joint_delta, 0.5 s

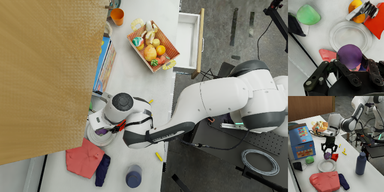R joints 21 35 10 -90 13 149 -75, 691 411 109, 27 37 -89, -96 2 -28, 56. Camera 496 343 995, 8 -18 -98, -91 -41 0

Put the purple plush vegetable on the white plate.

R528576487550483537521459
